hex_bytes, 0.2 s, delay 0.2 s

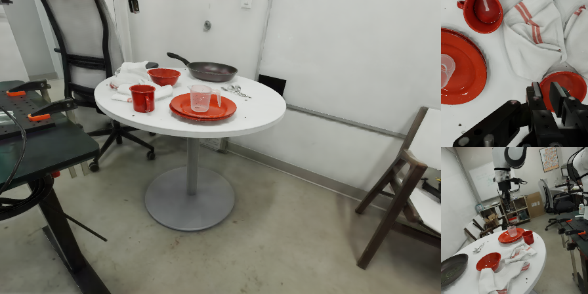R -296 16 882, 9 98 15, -72 -4 69, 16. Camera 341, 6 52 85, 99 -11 0

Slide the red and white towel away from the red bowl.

684A2598C7F97F582AD02
